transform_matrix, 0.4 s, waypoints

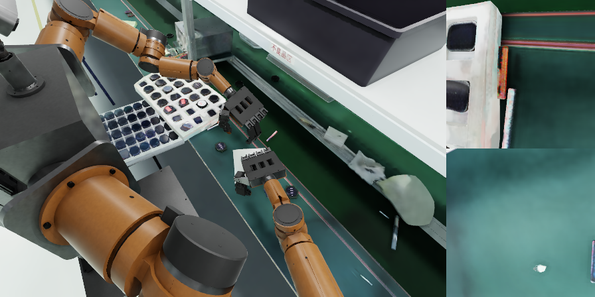R 383 -273 38, -12 -23 -96, -84 -49 23, 81, tips -95 -68 154, -126 -151 150, -103 -172 148, -37 -90 42, -19 -109 35. L 479 -40 73, -11 27 -96, 77 -58 -25, 81, tips -95 67 155, -125 151 153, -101 171 151, -37 91 42, -18 109 35. Camera 70 -559 823, 32 51 -80, 84 -54 0
right matrix: 0.527 -0.841 -0.121 0.383 -0.838 -0.492 -0.235 -0.273 0.138 0.225 -0.964 0.038; gripper: 0.081; thumb: -0.095 -0.068 0.154; index: -0.126 -0.151 0.150; middle: -0.103 -0.172 0.148; ring: -0.037 -0.090 0.042; little: -0.019 -0.109 0.035
left matrix: 0.626 0.772 -0.110 0.479 0.766 -0.583 0.270 -0.040 0.144 -0.253 -0.957 0.073; gripper: 0.081; thumb: -0.095 0.067 0.155; index: -0.125 0.151 0.153; middle: -0.101 0.171 0.151; ring: -0.037 0.091 0.042; little: -0.018 0.109 0.035

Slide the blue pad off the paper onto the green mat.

right matrix: 0.527 -0.841 -0.124 0.382 -0.839 -0.491 -0.234 -0.272 0.136 0.227 -0.964 0.033; gripper: 0.080; middle: -0.104 -0.173 0.148; ring: -0.038 -0.091 0.042; little: -0.019 -0.109 0.034
left matrix: 0.625 0.774 -0.103 0.479 0.766 -0.583 0.269 -0.040 0.148 -0.248 -0.957 0.073; gripper: 0.080; thumb: -0.095 0.066 0.156; index: -0.125 0.152 0.152; little: -0.019 0.109 0.035
